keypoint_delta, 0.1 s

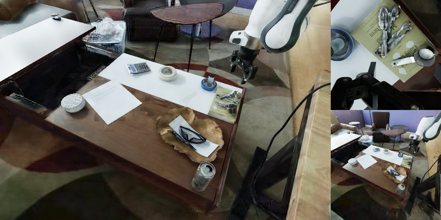R 354 503 638, 1 100 1, 31 0 -95, 87. Camera 696, 2 76 65, 100 -3 0

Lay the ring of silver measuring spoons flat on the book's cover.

R499500502498502500504499492
